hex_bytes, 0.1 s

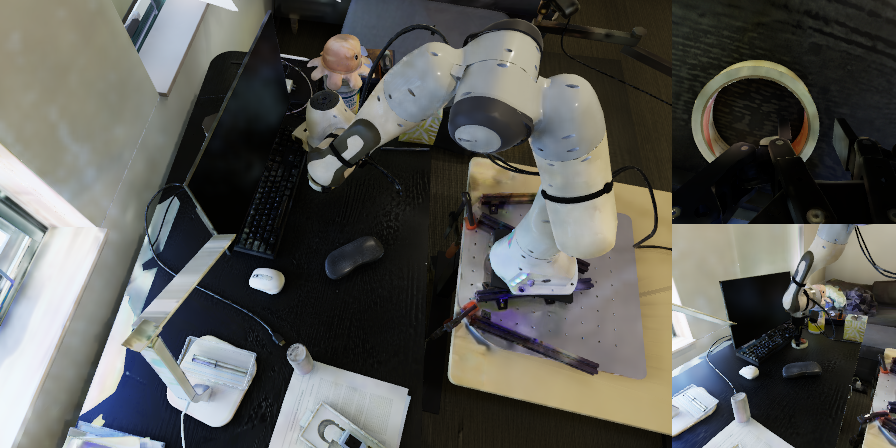R -27 1068 686, -1 100 0, 12 0 -99, 36. Camera 1102, 1 89 46, 100 -1 0

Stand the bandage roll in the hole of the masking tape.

7D88A87157FC7F986295B
